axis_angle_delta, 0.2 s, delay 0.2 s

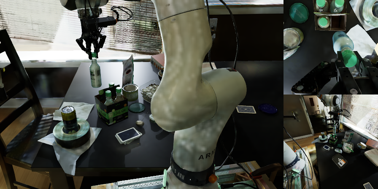R 616 248 297, -8 1 -100, -42 90 4, 26. Camera -491 229 772, 83 -15 -53, -18 -98 -1

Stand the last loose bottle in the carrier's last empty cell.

position: -4.2 -2.1 -1.9; rotation: -0.88 -0.20 -0.42 2.5; gripper: 0.0
